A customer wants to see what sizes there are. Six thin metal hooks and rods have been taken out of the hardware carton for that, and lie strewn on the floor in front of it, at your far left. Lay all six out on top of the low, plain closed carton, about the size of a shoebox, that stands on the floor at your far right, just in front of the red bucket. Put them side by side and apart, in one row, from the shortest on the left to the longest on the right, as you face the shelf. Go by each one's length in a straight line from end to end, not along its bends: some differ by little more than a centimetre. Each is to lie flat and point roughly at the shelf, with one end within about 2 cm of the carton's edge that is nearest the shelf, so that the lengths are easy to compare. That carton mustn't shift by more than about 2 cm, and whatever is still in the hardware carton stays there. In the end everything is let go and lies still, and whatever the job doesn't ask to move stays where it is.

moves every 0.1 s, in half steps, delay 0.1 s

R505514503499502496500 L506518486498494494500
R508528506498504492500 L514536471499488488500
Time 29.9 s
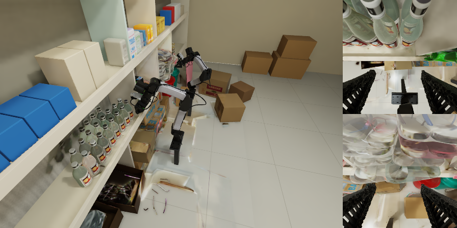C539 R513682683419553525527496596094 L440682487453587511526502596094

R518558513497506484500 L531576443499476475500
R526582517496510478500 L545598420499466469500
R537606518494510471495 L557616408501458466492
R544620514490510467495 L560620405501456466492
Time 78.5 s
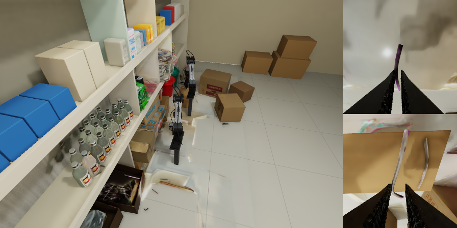C539 R555796753500600501532499595032 L516826567500600497526503596014

R510542520498492499490 L509568531
R501524518501492498490 L497540511
R495512526506490498490 L493524512
R496500535510492499490 L494510514504494501490
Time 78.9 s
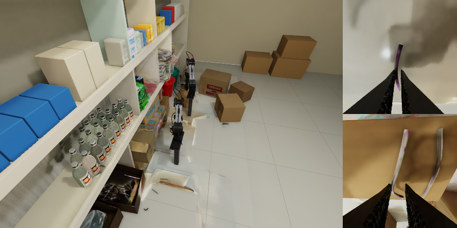C539 R556805752500600495530505595032 L518838570500600496527504596014

R498496536510492499490 L495502518504496501490
R500494535510492499490 L497498520504496501490
R500494535510494499490 L497498520504496501490
R500494535510494499490 L497498518504496501490
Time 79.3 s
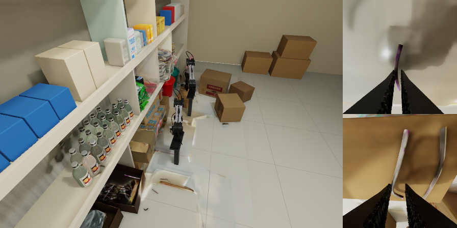C539 R557805752500600495529505595031 L518838570500600496527504596014

R500494535510494499490 L496498516
R499494532510494499490 L498500513
R500496521508496498490 L496500509
R501500510 L497500505
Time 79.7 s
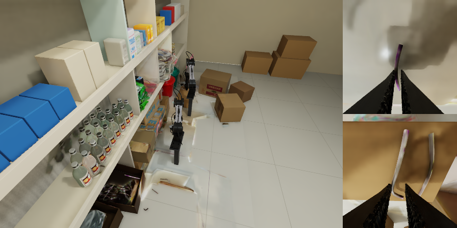C539 R556804755500600498528502596031 L518838572500600498527502596014

R500500506 L496500501
R499500504 L496500499
hold
hold
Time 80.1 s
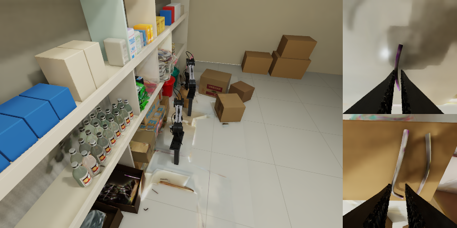C539 R557804756501600500527500596031 L518838572500600498526502597014

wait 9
R499504498 L500504500
R499508498 L500508500
R500510500 L500510500
R500510500 L501510502
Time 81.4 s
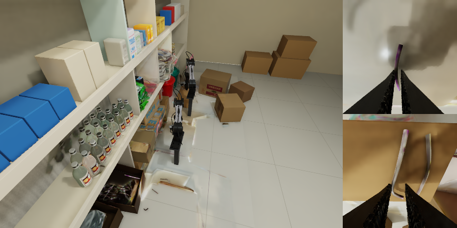C539 R557805756501600500527500596031 L517839571500600497526503597014

R499506502 L501506510
L502502514
R499502502500500500521 L501500516504500499521
R501500502500500500521 L502500514504500499521
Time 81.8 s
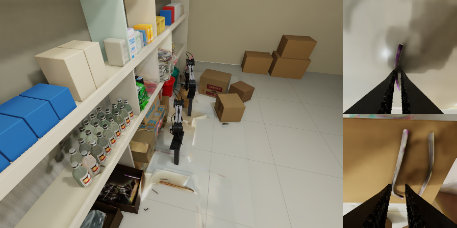C539 R557806756501600499527500596032 L517840570500600496526504597015

R499470519509500502519 L504470543512500499518
R499440538515500502500 L506442571520500498500
R499424534515500502500 L505420567518500499500
R498406530515500502500 L505398561518500499500
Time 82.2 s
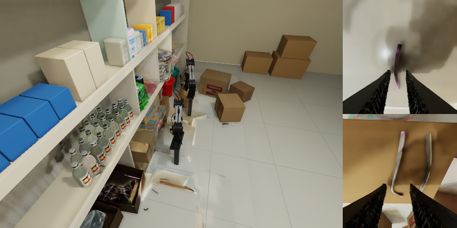C539 R556804758501600501527498596051 L517839572500600498525502597034

R490404488509500502500 L493374519512502499500
R482416437498500501500 L478366469504502499500
R466452375490500501500 L461368422500502500500
R453480347487502500500 L451374402500504500500
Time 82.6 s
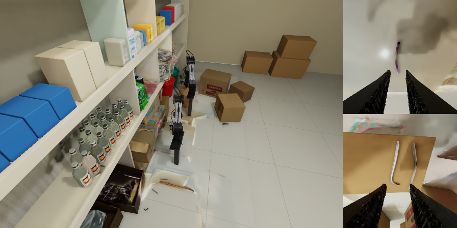C539 R555794756501600506525494597051 L515824569500600499524501597034

R451492339492504500500 L448374399502506499500
R452490356498506501500 L446374407506510498500
R452480377509508502505 L445368418510512499506
R449474390513510502505 L444366421511514501506
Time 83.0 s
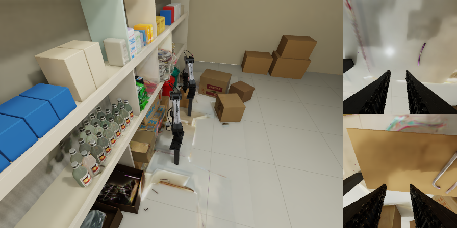C539 R546795723503600493522506597053 L505803546501600494522506597036

R448474392516512504505 L443370410510514499507
R449476390514512504500 L444374393504516501505
R452480385512514505500 L442386373498518499507
R451482381512516505500 L445392362495520497500
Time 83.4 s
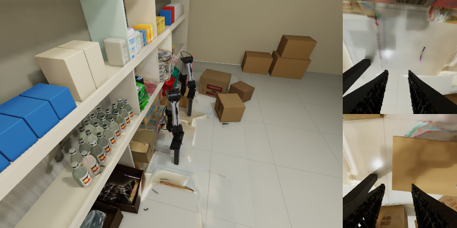C539 R539793704504600495519504598057 L495785534499600501521499598044

R452484377510518507505 L446406349493522496506
R453486376509520508505 L450416337490526495500
R457488373509524508506 L462432328488530493506
R458492371507528508500 L472442325489536491500
